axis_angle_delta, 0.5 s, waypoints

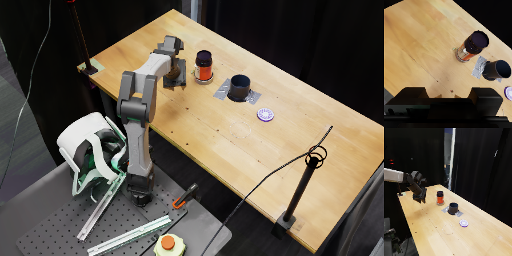R 362 219 104, 48 28 -83, 69 -71 16, 35. Camera -297 -553 1137, 43 45 -78, 73 -69 0

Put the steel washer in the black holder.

position: -14.1 -2.9 -4.2; rotation: -0.67 0.59 0.45 37.6; gripper: 3.4
